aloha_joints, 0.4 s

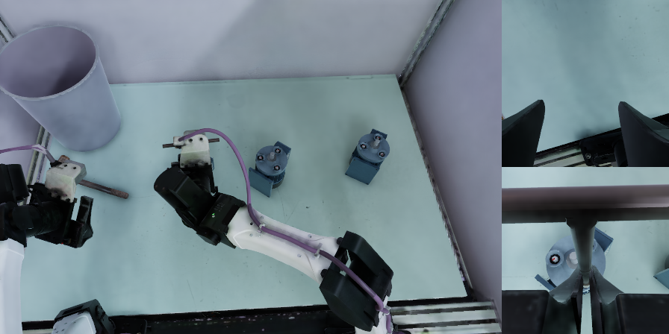R joints 61 114 91 -10 45 26, 350 108 188, 91 18 -37, 18 -98 -2, 7. L joints 22 59 59 -66 16 33, 198 355 175, 48 -12 -87, -25 -97 0, 69. Camera -41 -21 926, 47 0 -88, 4 -100 2
[0.377, 1.029, 1.030, -1.153, 0.276, 0.573, 0.77, 1.064, 1.984, 1.581, -0.169, 0.792, 0.455, 0.08]

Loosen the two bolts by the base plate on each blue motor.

[0.377, 1.029, 1.030, -1.153, 0.276, 0.573, 0.78, 1.071, 2.029, 1.609, -0.146, 0.833, 0.477, 0.00]
